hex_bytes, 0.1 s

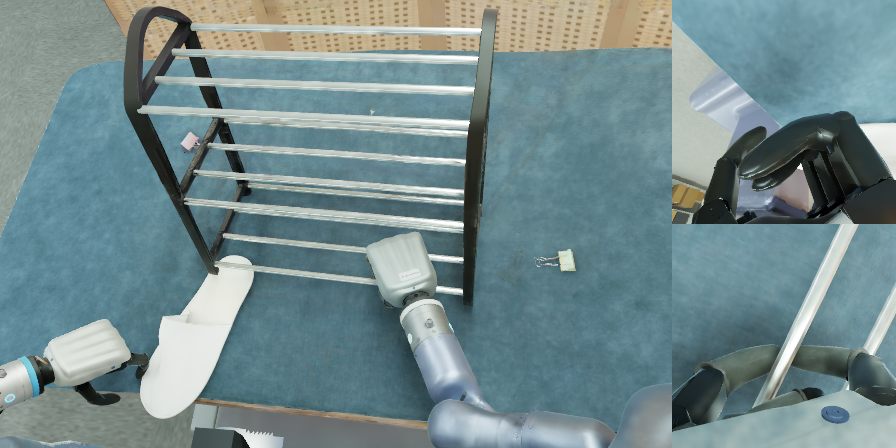R -72 852 384, -31 94 11, -25 -20 95, 0, tips 10 108 101, 0 115 134, -12 84 85, -29 82 72, -45 83 62. L -487 882 254, 23 92 -32, 64 10 76, 36, tips -5 90 121, 9 122 145, 21 81 96, 34 87 76, 51 86 67. Camera 893, -14 85 50, 99 17 0

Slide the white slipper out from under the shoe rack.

800800800800800800FFF8008008008008008008008008008008008008008008007DD7FF8108117F88108CE800800800800800800800800800800800800800800800
